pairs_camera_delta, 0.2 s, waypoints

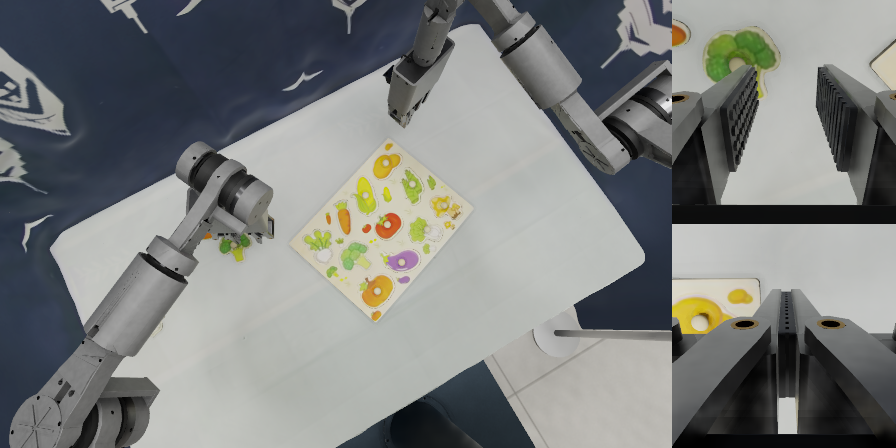R 127 -198 834, -1 23 97, 67 -72 18, 0. L -154 21 775, -3 26 97, 100 -2 3, 30. Camera 838, 0 -23 -97

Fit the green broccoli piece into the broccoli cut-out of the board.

R: position x=-1 y=+2 z=+0 rotation rx=+0.1 ry=+0.2 rz=+0.2 | L: position x=-41 y=+11 z=+6 rotation rx=-3.0 ry=+0.0 rz=-2.6 grip=+2
